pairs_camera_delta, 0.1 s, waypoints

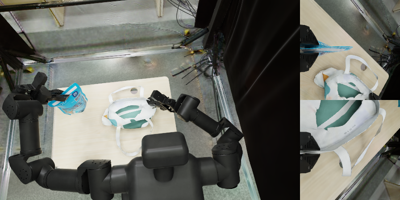R -4 4 1351, -56 -7 82, 47 -85 25, 6. L -460 -24 1140, 42 0 91, 69 64 -32, 15. Camera 1340, -2 -36 -93

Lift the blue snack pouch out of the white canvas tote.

R: position x=+0 y=+0 z=+0 rotation rx=-0.3 ry=+0.2 rz=+0.3 grip=-6 | L: position x=+1 y=+8 z=+21 rotation rx=-0.1 ry=+0.4 rz=-0.1 grip=-15
